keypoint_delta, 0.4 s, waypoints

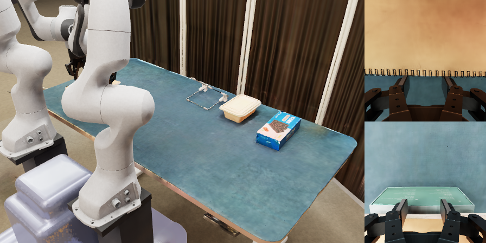R -345 690 1366, -3 100 1, -63 -1 -78, 45. L -477 686 1477, 3 100 -3, -63 0 -78, 45. Camera 807, 0 53 85, 100 0 0

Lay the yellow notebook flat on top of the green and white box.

R501501501495499500501499507 L497504502498500495504501502
